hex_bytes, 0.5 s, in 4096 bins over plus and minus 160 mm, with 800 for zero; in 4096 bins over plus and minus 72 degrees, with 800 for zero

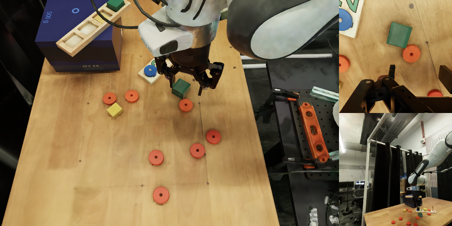R 43 464 305, 2 100 -2, 94 -3 -34, 62. Camera 554, 0 89 45, 100 0 0

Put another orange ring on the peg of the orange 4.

7FF801AFF8037FD7FC3F9
